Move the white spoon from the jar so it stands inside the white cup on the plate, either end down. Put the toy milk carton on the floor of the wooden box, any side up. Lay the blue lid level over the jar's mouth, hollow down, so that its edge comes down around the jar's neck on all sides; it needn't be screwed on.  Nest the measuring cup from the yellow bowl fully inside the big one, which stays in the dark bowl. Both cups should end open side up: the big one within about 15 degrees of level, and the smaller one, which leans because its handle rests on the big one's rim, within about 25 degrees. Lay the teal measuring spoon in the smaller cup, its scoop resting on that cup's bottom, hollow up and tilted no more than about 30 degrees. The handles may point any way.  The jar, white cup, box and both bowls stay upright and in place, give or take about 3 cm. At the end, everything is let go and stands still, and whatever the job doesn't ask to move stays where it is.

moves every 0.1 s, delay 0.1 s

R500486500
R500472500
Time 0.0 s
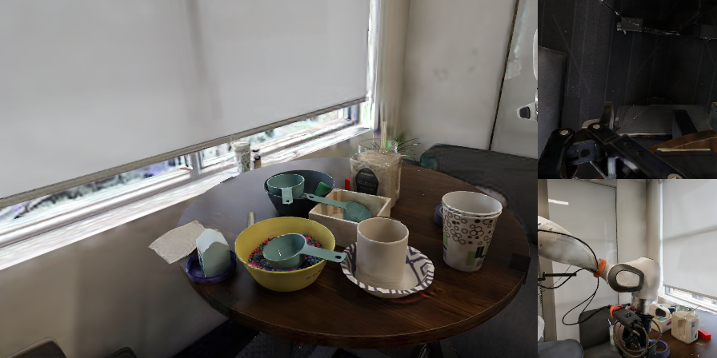C523 R644589398520597487434503425088e675489301

R490456507501504501500
R481443513503507501500
R463443524505515503500
R449448533506520503500
R440456540506524503500
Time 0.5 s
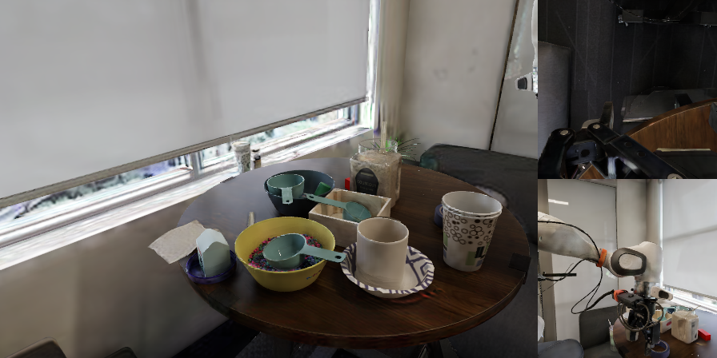C523 R638575403516598491428506431088e674489301

R436462545505525503500
R433466549505526503500
R433467551505527503500
R432468551505527503468
R432469551505528503468
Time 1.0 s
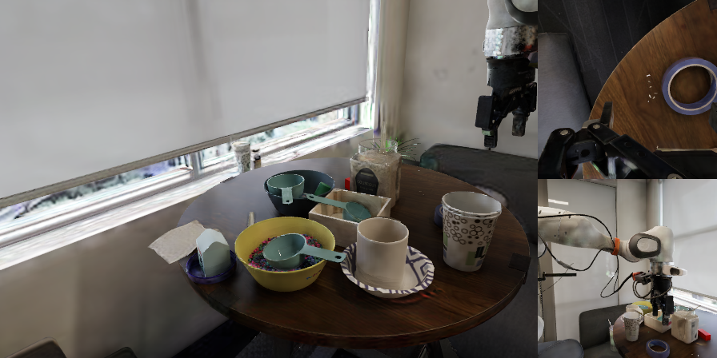C523 R618562417509600498411507454088e666488311

R431472552506528504471
R430475553506528504481
R430478553506528504491
R431479552506528504500
R437482548505525503500
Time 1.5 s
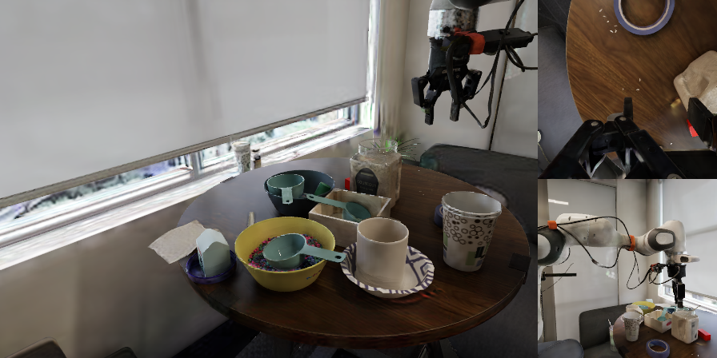C523 R591552437503600508400504491055e651494329

R443484543505523503500
R454487534503518502500
R464489527502514502500
R478492518501509501500
R487493511500506501500
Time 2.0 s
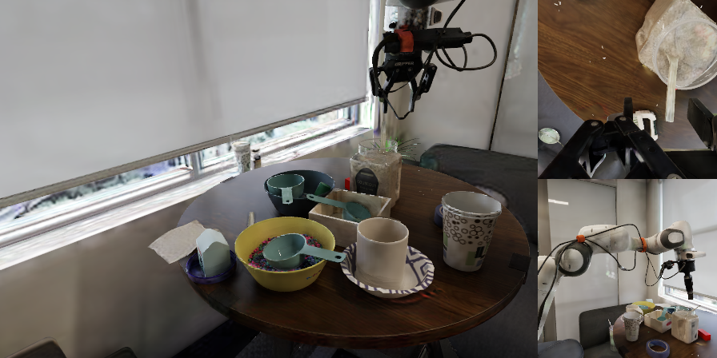C523 R574548450503599514401501515055e638503342

R494494504499503500500
R497495501
R498496499
R499497499
R499498499
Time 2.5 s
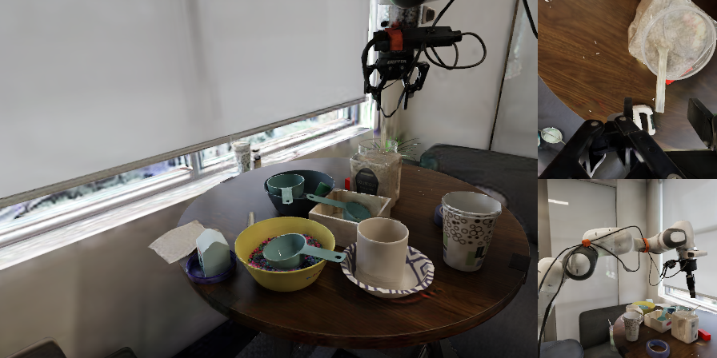C523 R572547452503599514402500517055e635506346

hold
hold
hold
hold
hold
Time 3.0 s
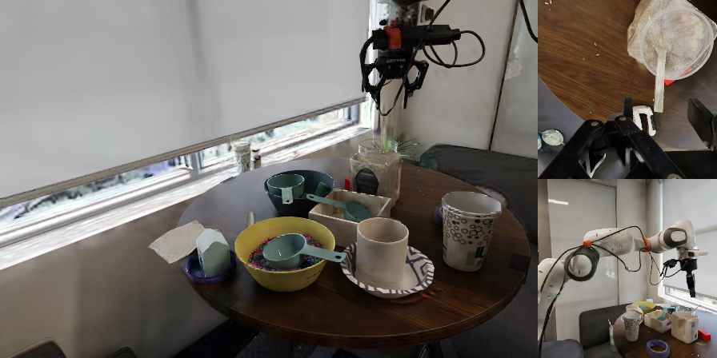C523 R572547452503599513402500518055e634507346

hold
hold
R500506504509504497485
R499511509518508493485
R499520514529512489487
R499526512534514486500
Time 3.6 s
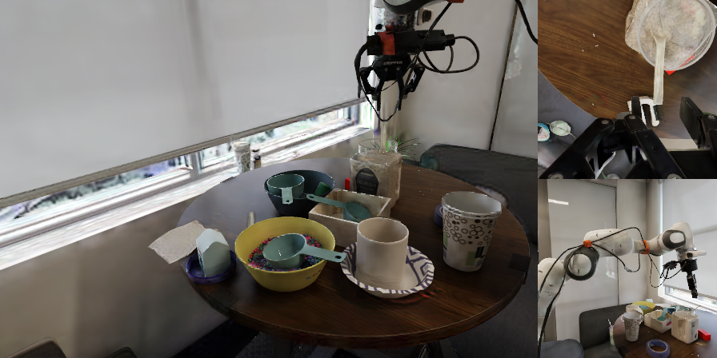C523 R571548456508597522403502525041e634507345

R501531504527510489500
R503535498519505493500
R507529496510501497500
R509521496506499499500
R508510496503498500500
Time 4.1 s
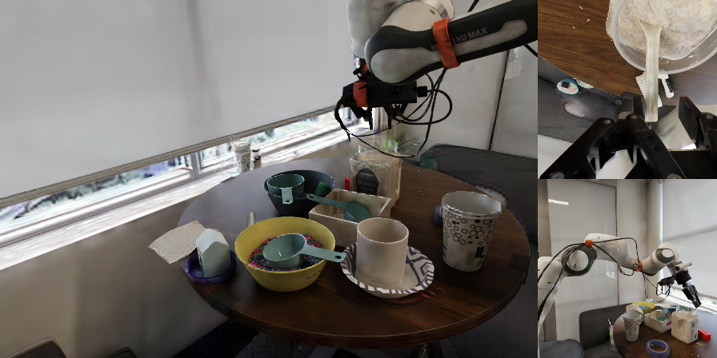C523 R569560460525586545408506539040e631504338

R506502495503497501500
R503499494503497501460
R502498494502497501460
R501499494502497500463
R500500495502496500474
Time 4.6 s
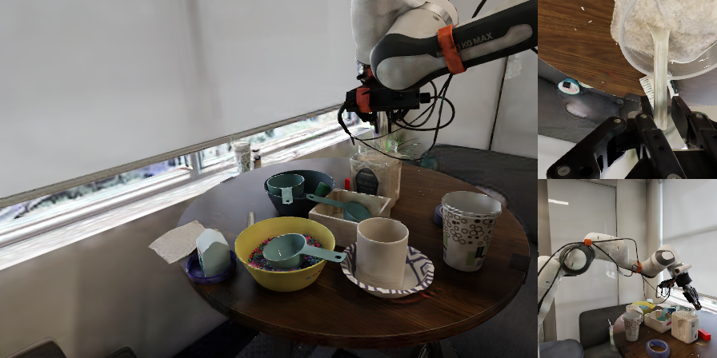C523 R571561460525585546408505539021e633503337

R501501495502497500483
R502503495500498500488
R502504496500499499488
R501504497499500499488
R500504498
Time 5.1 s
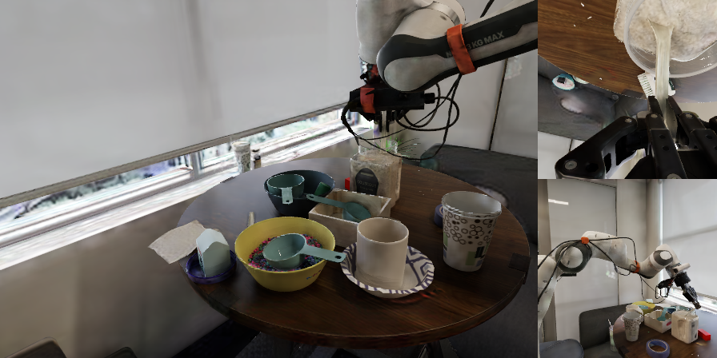C523 R571560459523584549407504537012e634501335

R499504498
R499504498
R500504499
R500503499
R500503499
R500503499
R500503499
R500503499
R500503499
R499503499
R499503499
R499503499
R499503499
R499503499
R499503499
R499503499
R500489502
R501474505
R502457509
R501442514
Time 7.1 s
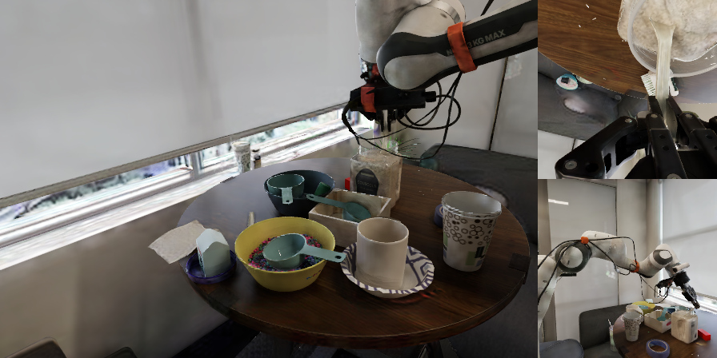C523 R572559458525584547408506538012e635501335

R500432518
R499430520
R492441505498497503490
R484452490496496503490
R475471465494495504490
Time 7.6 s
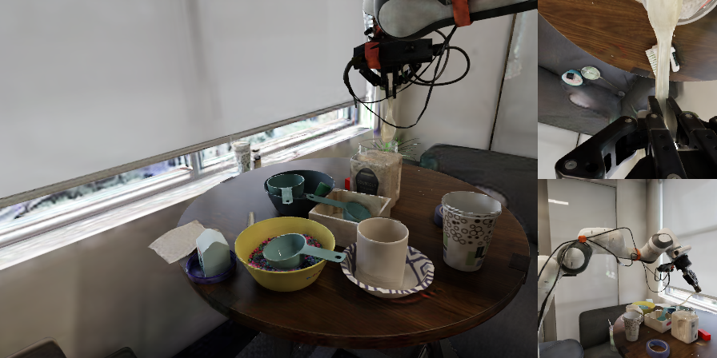C523 R573539458524586545408506538012e634502336

R469484447492494505490
R467494432491493506490
R469497423490494506490
R473500418489495507490
R476502416489496507490
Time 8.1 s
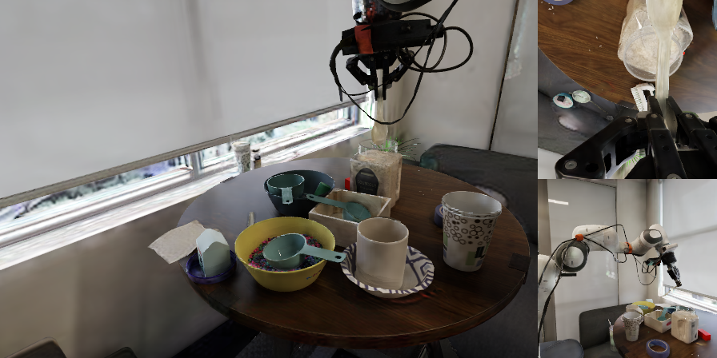C523 R561537439519591537405507532012e633500332

R477505417489496508490
R478508418489496508490
R478510419489497508490
R478511421489497507490
R481510429491498507490
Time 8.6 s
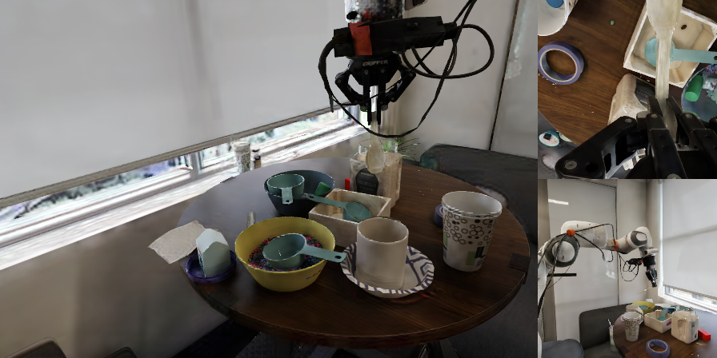C523 R548542402510597521403505524012e639495322

R482508438492498507490
R487504454494499507490
R489501468495499507490
R493497485498500506490
R494494498500501506490
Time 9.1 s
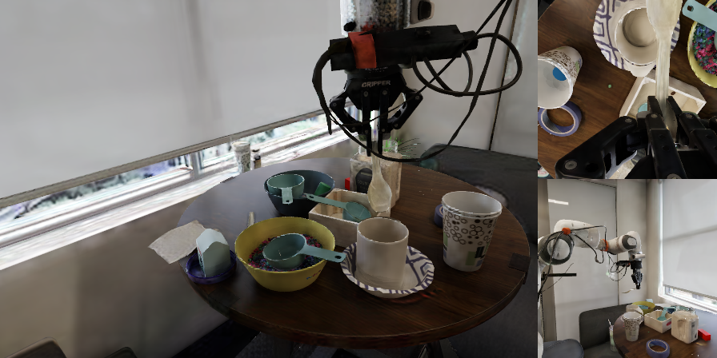C523 R542548379507599510402505519012e643492317

R495492504501502506490
R494491506501502506490
R494491507501501506490
R494491507501501506490
R496492506501501505490
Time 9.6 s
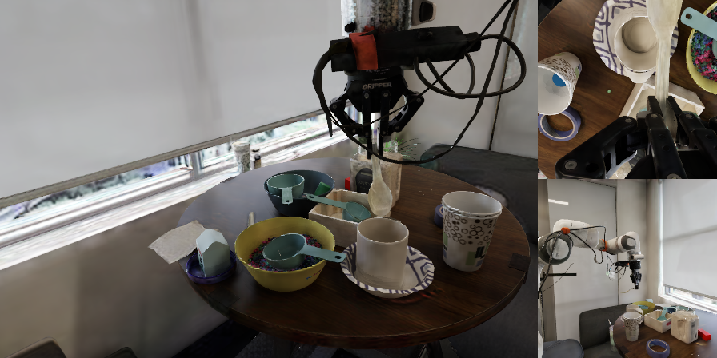C523 R541548378506599510402504519012e643492316

R499494505501501504490
R500497503
hold
hold
R499502499
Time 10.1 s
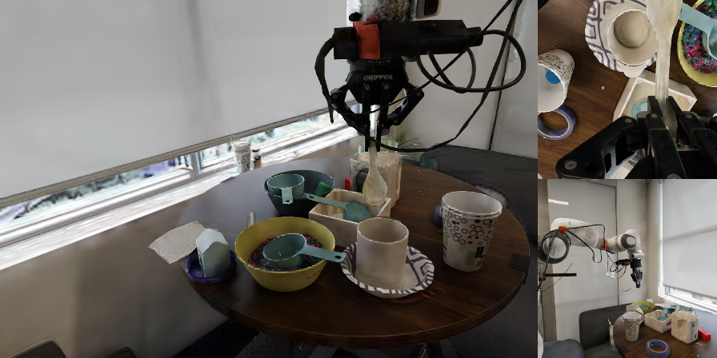C523 R541546380502599511402499521012e645492316

R499501499
hold
hold
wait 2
R501499501510500497490
R503499502520500495490
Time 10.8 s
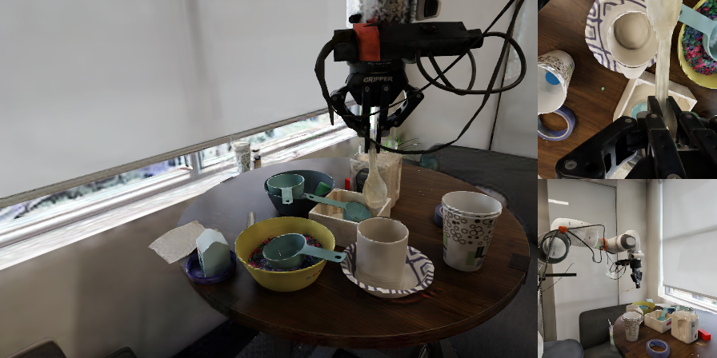C523 R540546379502599511402499520012e645491315

R506499501533500493490
R509499498541500492490
R512499497545499491490
R514498498546499491490
R514507500544499492490
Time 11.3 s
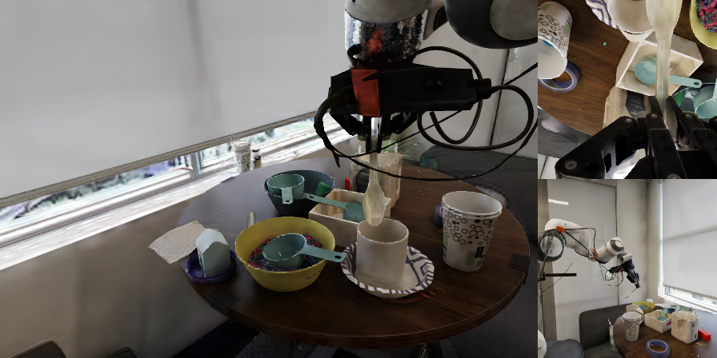C523 R542546380512585552402501521012e648490310

R513516501541499493490
R510534501529499495490
R508548501518499497490
R504549502509499498490
R500546504505499499490
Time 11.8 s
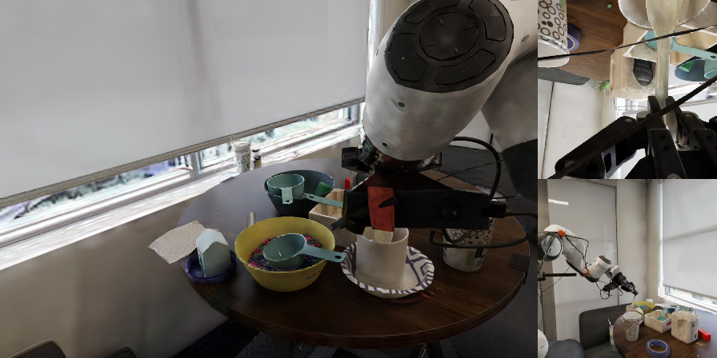C523 R546558378518557580402500521012e649490307

R497534504503499500490
R495525504
R494512505
R494504506
R494499506503499500526
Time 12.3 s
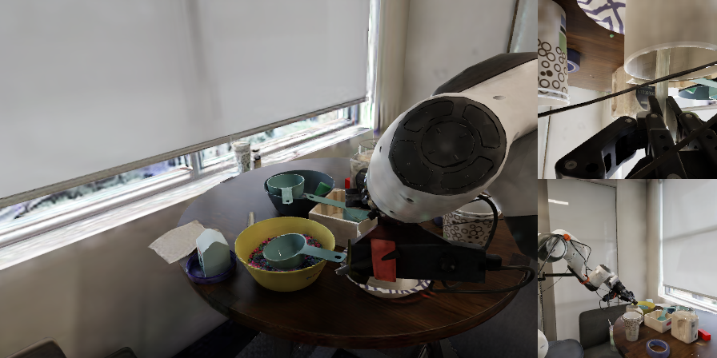C523 R547570378518556581402500521012e646490308

R495497506502499500526
R495497506502499500526
R495498505502499500517
R496499503501499499507
R496500501
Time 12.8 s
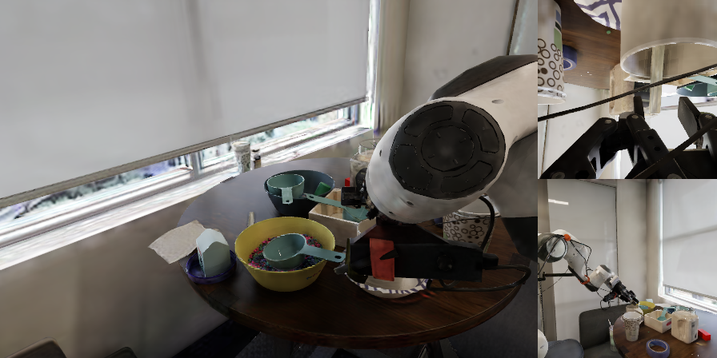C523 R546570379517554582402500520038e646491308

R497500500
R497499500
R498498501
hold
hold
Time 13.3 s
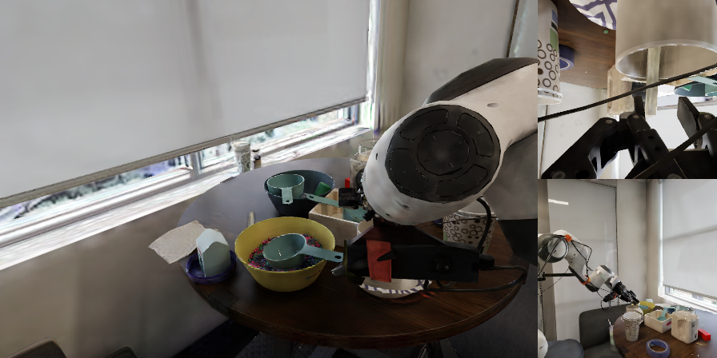C523 R545570379517554582402500520037e645491308

hold
hold
hold
hold
hold
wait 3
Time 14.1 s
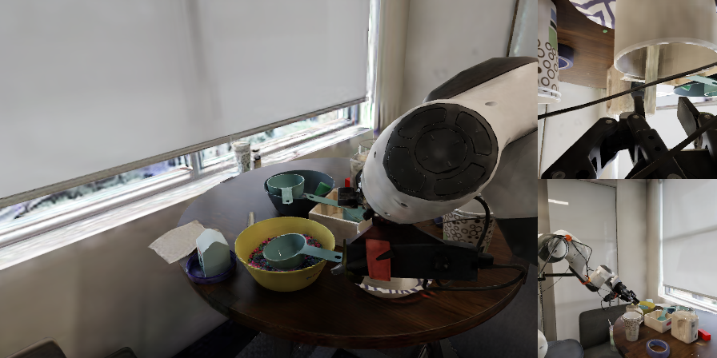C523 R545570380517554582402500520037e645491308

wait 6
R500488494
R499476488
R492470482495494499514
R488468478490488497514
R482477480482479494511
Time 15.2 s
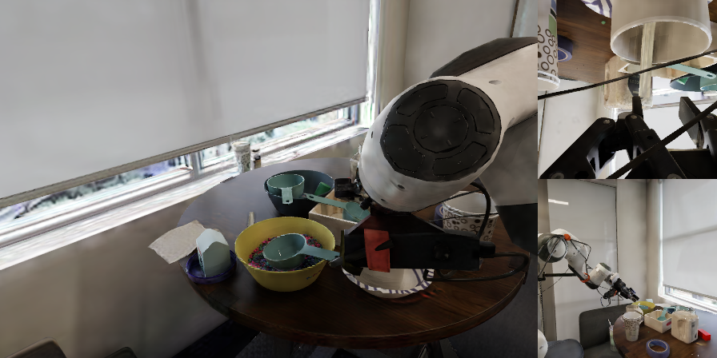C523 R543564378516555582402502517045e646490308

R477487484477471493500
R474497489474467492500
R473501493473465492500
R472504494473464492500
R470504493473464492500
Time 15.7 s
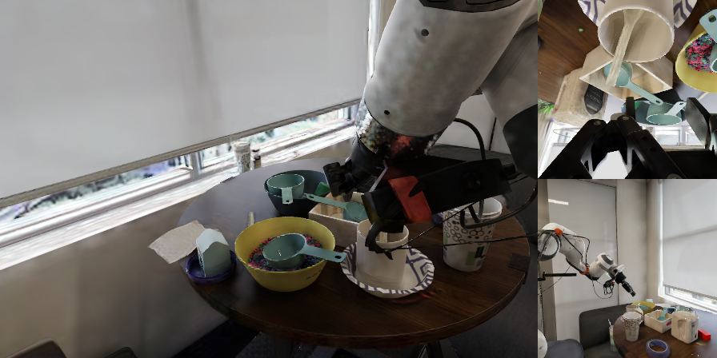C523 R534561372497577564403514479052e652489307

R469504492473464493500
R466504492473464493500
R465505494475466493500
R465506497477469494500
R471506498482476494500
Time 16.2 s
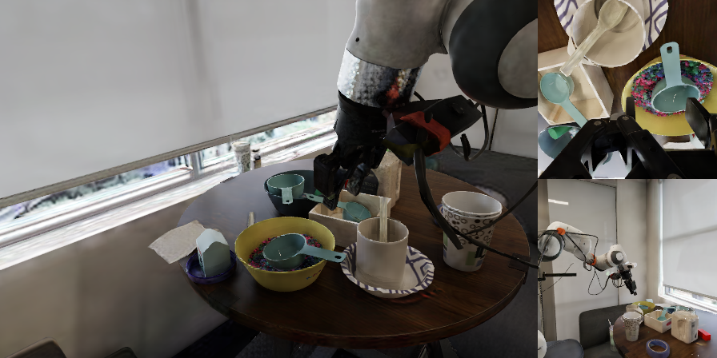C523 R526562369486594532422509438052e650490310

R476505498486481495500
R483503499491489497500
R489501499495495498500
R494499500497498499500
R497499500
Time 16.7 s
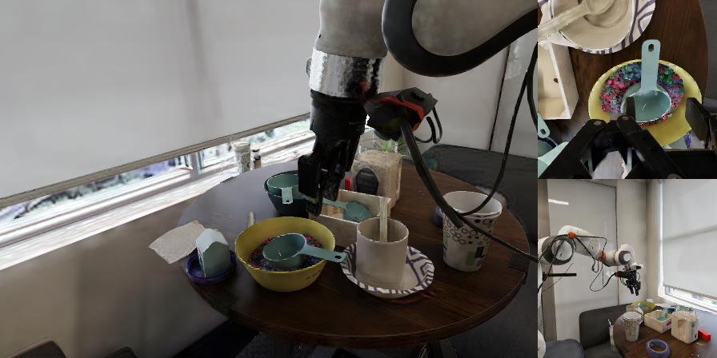C523 R519564368486598512440501420052e640493315

R498499500
hold
hold
hold
hold
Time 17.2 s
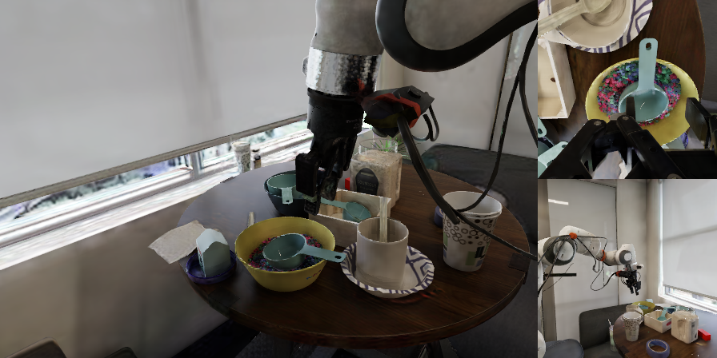C523 R518563368486598510441500420052e639493316

hold
hold
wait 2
R506512497507498494486
R512525494513496488486
R517541492520494483489
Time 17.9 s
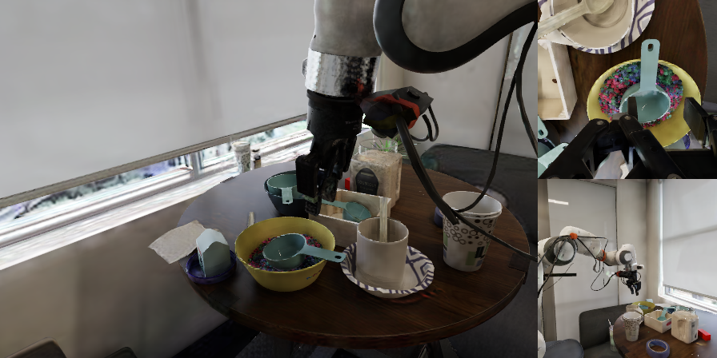C523 R519565368489599512441503419043e638494316

R518552489523494481500
R514550490518497487500
R510543494511499493500
R506529499506500498500
R503519503504500501500
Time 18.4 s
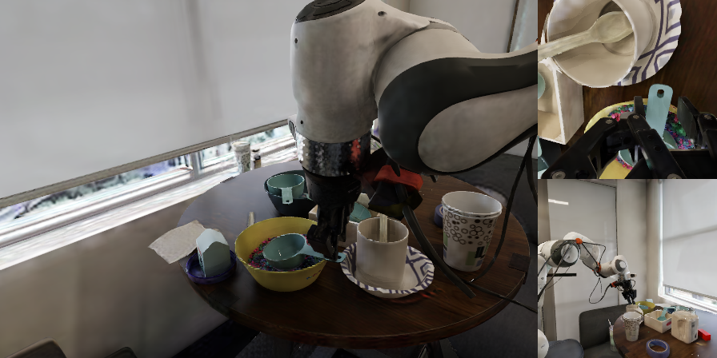C523 R524580365507595529450529418037e634495314

R500510503504500503500
R500505503504501503500
R499503503504501503462
R499502503503501503462
R499502502503501503466
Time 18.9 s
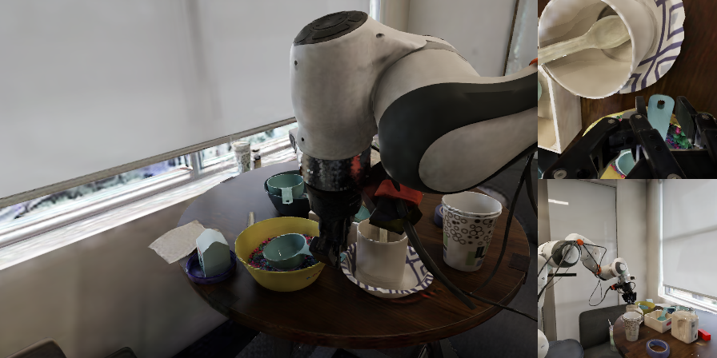C523 R525585365508595530451530418029e633496315

R499502502503501503476
R500502501503500503477
R501501500502500502477
R503501498
R503501498
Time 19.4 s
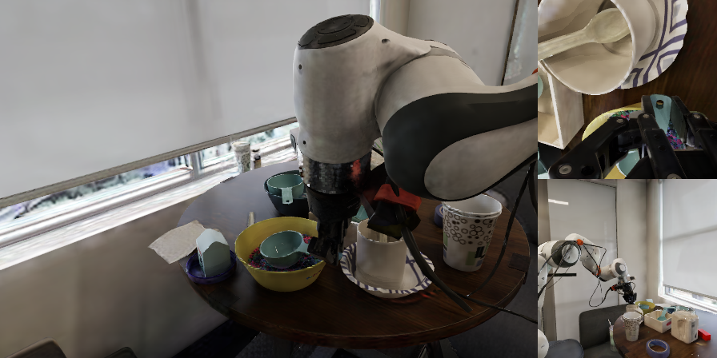C523 R524585366506594533450531420023e633495314

R503500498
R503500498
R502500499
R502501499
hold
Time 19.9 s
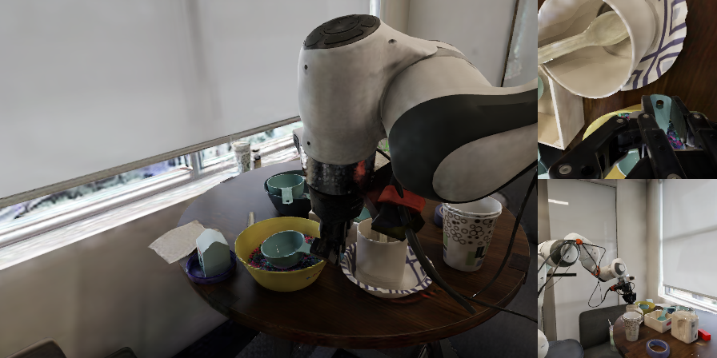C523 R524585366505594533450531420023e634495314

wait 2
R500487500
R500474500
R501457503
R499443506
R499445524498497500490
R499453541496494500490
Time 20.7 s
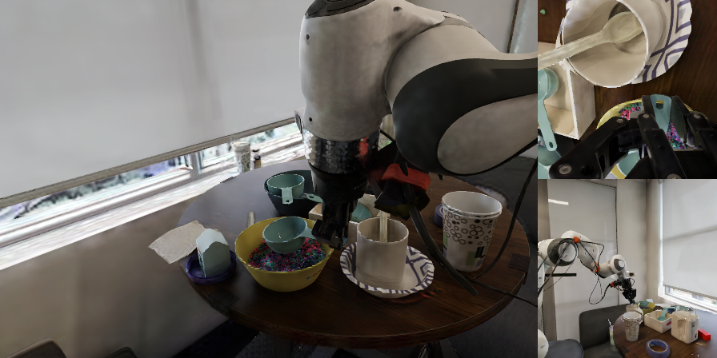C523 R525578366506594534449532421023e636494314

R500466562495492501490
R500475576495492501490
R498480582495491501490
R493483584495490501490
R488485585495489502490
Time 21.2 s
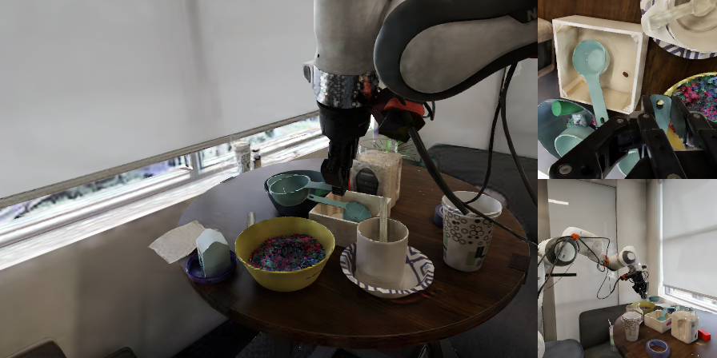C523 R531565390503595531454529416023e637495319

R486486586496489503490
R485487586496489503490
R485488586496489503490
R485489578497489502490
R486490569497490501490
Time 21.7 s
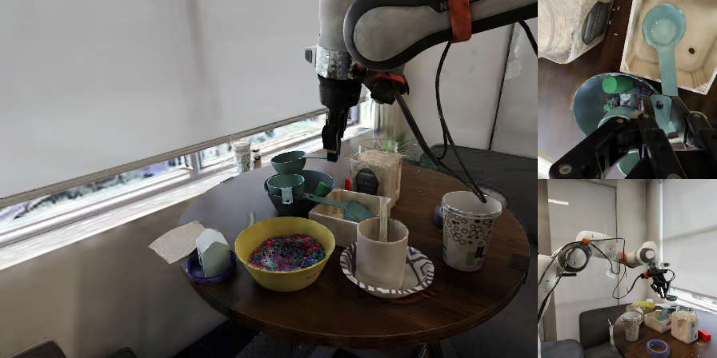C523 R533561421497596526462523411023e631501331

R485492553497492501490
R485492540498493501490
R484493524499494501490
R485493512499495500490
R487494504499496500490
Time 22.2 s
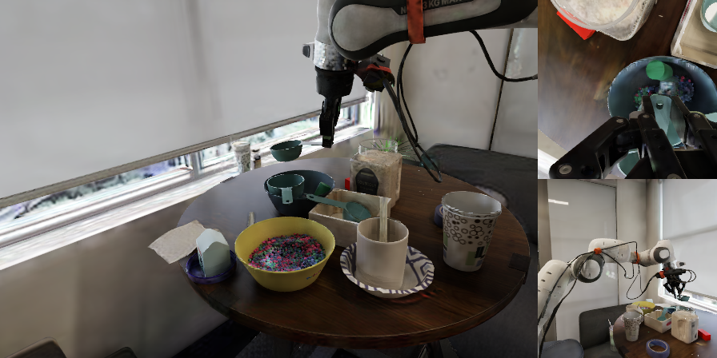C523 R533561439494597524467521408023e624511342

R488494501499496500490
R490494501499496500490
R491494500499496500490
R491494501
R493492502
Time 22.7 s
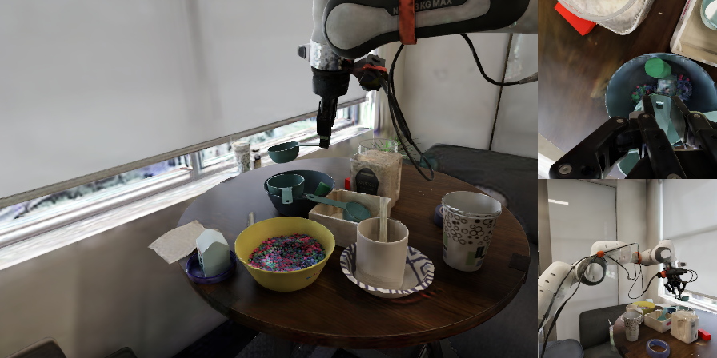C523 R531561439495597522469519407023e622514344

R495491502
R498492502
R500495501
R502498501
R502501500
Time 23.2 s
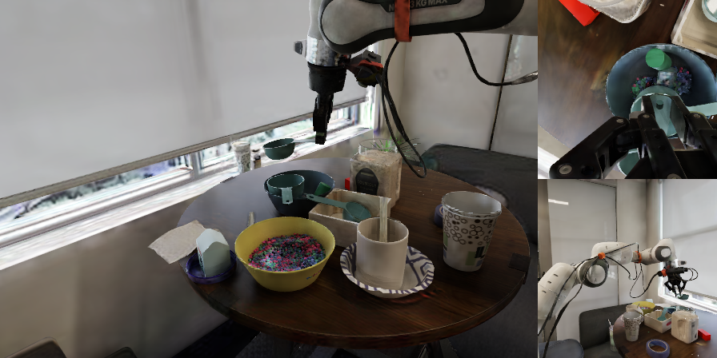C523 R529559440494597523470520407023e620515345

R502502500
R501502499
hold
hold
hold
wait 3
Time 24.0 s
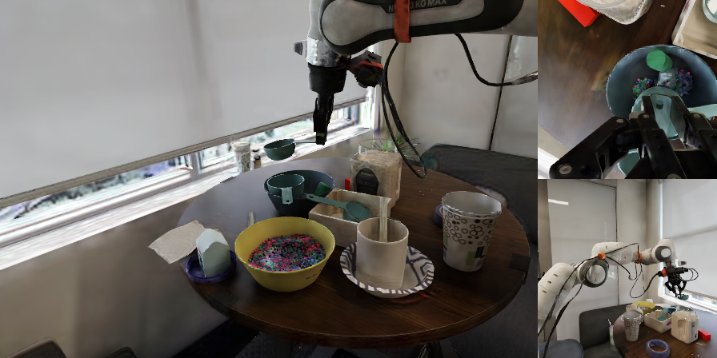C523 R529559440494597523470520407023e620515345

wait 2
R500498500
R500498500
R502512498
R504527495
R505542494
R507551492501501501490
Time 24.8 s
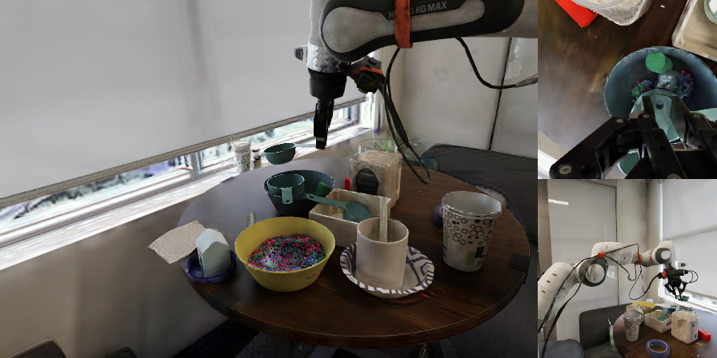C523 R529563440494597523471520406023e621514344

R506548493
R506542493
R506528494
R504518496
R503508497
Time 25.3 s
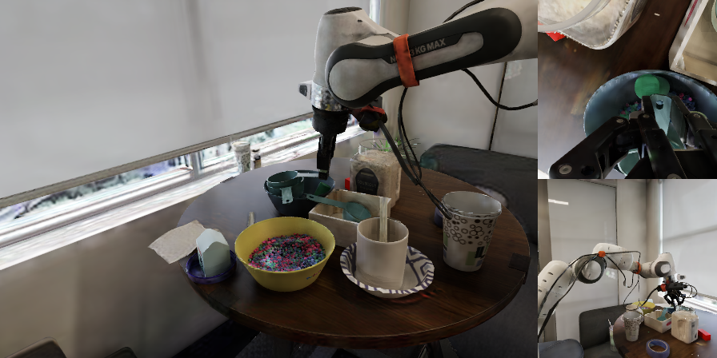C523 R530581438493597522471519406023e623511342

R502502499
R501499499501501500517
R500499500501501500517
R499498501501501500517
R499499501501501500509
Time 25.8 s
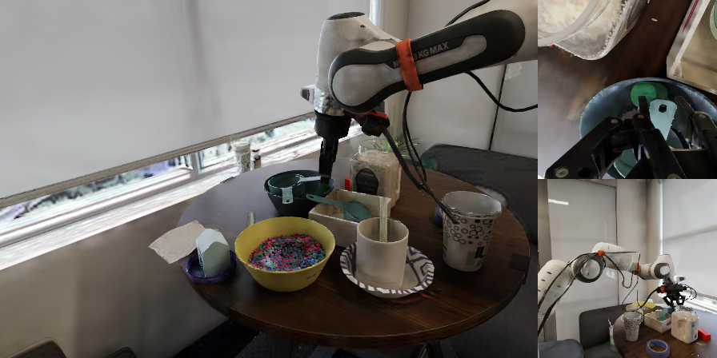C523 R531582437493597522471519406035e624510341

hold
hold
hold
hold
hold
